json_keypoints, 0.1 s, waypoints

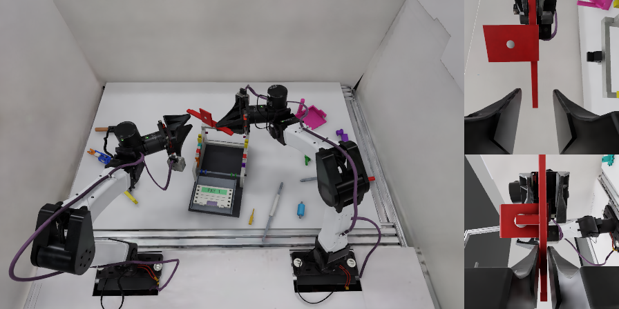R 346 15 281, -5 100 -3, -13 -4 -99, 8. L 362 112 273, 39 -92 -2, -14 -3 -99, 39. Camera -170 -14 946, 53 -1 -85, -1 -100 0
{"right": {"points": [351.8, -104.7, 284.9, 347.9, 15.6, 294.9, 344.2, 14.6, 267.2]}, "left": {"points": [314.8, 222.8, 276.0, 357.5, 111.4, 244.0, 365.6, 113.3, 302.5]}}

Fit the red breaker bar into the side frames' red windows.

{"right": {"points": [351.8, -104.7, 284.9, 347.4, 15.5, 291.0, 344.7, 14.7, 271.2]}, "left": {"points": [320.5, 215.4, 276.1, 363.0, 103.4, 246.2, 370.1, 105.8, 303.8]}}
